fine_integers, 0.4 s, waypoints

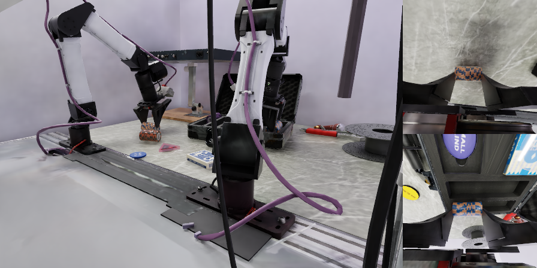R 411 -168 73, 3 21 -98, 96 25 8, 70. L 277 285 39, 33 4 -94, 14 -99 1, 68. Camera -373 -551 264, 73 64 -26, 66 -75 -1
41059,-16772,7348,-18369,-23997,-2767,6963,27670,28462,3886,-30713,-2182,-5255,6785

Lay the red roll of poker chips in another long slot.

41017,-16744,7419,-18327,-23937,-2876,8463,27670,28462,3886,-30713,-2182,-5255,5630
